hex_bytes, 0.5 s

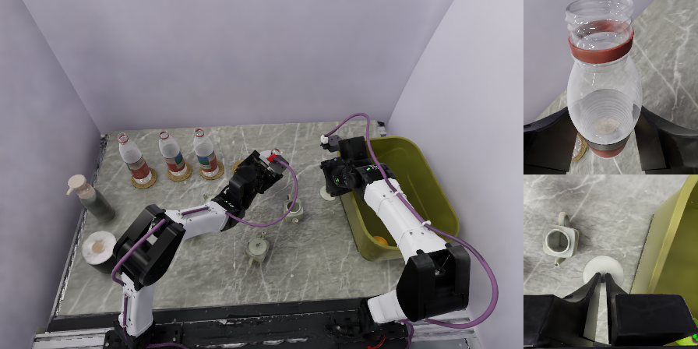R 200 778 493, -22 80 56, 93 0 37, 7. L 0 788 590, 41 16 90, 75 51 -43, 61. Camera 955, 0 82 57, 100 0 0

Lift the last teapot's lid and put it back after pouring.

800800800800800800FEE8535269C2AF97CF46755C
